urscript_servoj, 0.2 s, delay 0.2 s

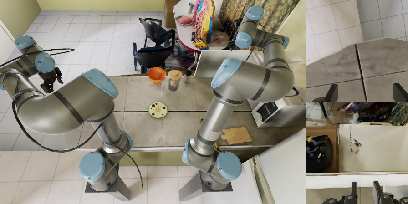R joints 64 -67 77 -121 -89 -28, 729 -508 298, 36 -16 -92, 0 -99 17, 26. L joints -42 -92 -102 -78 90 -33, 430 581 242, 0 0 -100, 99 -17 0, 79. Camera -191 47 997, 57 -2 -82, -1 -100 1
servoj([1.1139, -1.1745, 1.3385, -2.1085, -1.5548, -0.4866]) # right
rq_move(180) # right
servoj([-0.7379, -1.6129, -1.7734, -1.3530, 1.5713, -0.5696]) # left
rq_move(24) # left

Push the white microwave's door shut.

servoj([1.1030, -1.0853, 1.1881, -1.9891, -1.4022, -0.4332]) # right
rq_move(179) # right
rq_move(23) # left
